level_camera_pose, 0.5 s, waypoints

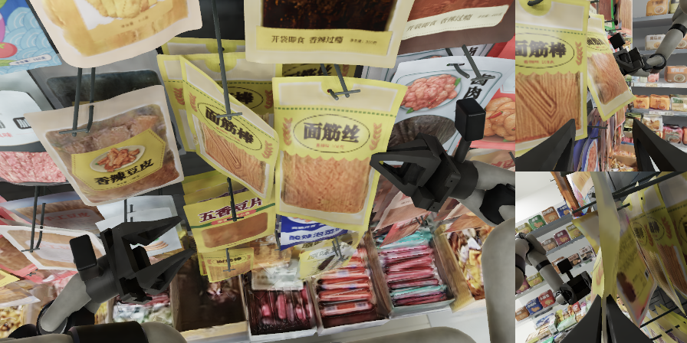R 159 518 307, -96 -25 11, -1 43 90, 3. L -106 574 216, 87 -27 40, 43 3 -90, 46. Camera 1689, 0 87 48, 100 0 0
R540629327404475511499543590003 L474643304587473540543503410046

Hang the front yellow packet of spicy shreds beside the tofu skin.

R542625317403476510496551586000 L484653303599484495492484402046
